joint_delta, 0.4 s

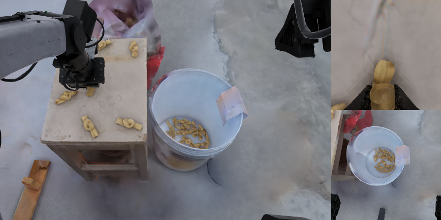R joints -12 77 99 -84 -7 -12, 277 -266 311, 49 3 -87, 3 -100 -1, 94. L joints -16 122 87 -42 -3 -12, 435 117 14, 23 -1 -97, -6 -100 0, 24. Camera 54 0 553, 46 -12 -88, -13 -99 7

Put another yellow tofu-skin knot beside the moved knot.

L508457592369512530501
